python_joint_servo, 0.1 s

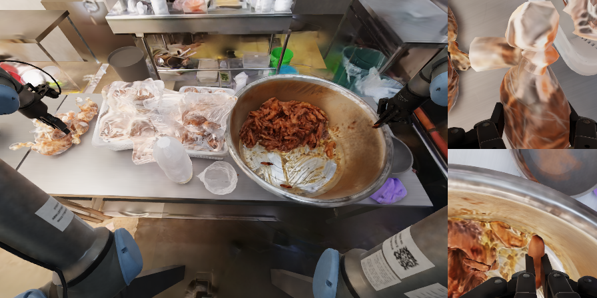R joints 59 -66 95 -119 -90 39, 593 -584 264, 0 0 -100, -95 -32 0, 8. L joints -47 -124 -89 -58 90 62, 576 738 211, 0 -1 -100, -34 -94 1, 53. Camera 132 4 825, 51 3 -86, 3 -100 -2
right.servo_j([1.022, -1.150, 1.664, -2.085, -1.568, 0.682])
right.gripper.move(0.008)
left.servo_j([-0.820, -2.164, -1.546, -1.005, 1.567, 1.087])
left.gripper.move(0.053)

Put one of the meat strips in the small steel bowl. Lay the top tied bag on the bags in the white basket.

right.servo_j([0.931, -1.073, 1.533, -2.031, -1.568, 0.770])
right.gripper.move(0.000)
left.servo_j([-0.879, -2.120, -1.555, -1.035, 1.574, 1.343])
left.gripper.move(0.014)
